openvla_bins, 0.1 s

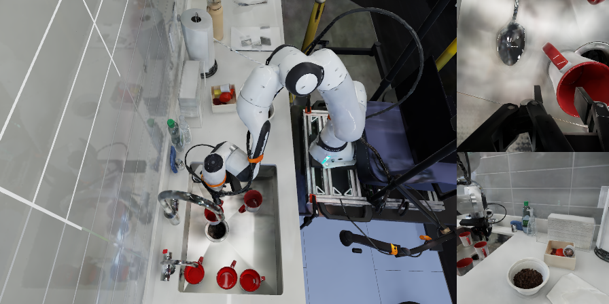R -61 201 1321, -2 47 88, 27 85 -45, 38. Camera 1262, 0 -45 -89

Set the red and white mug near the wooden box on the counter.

126 129 127 127 127 128 110
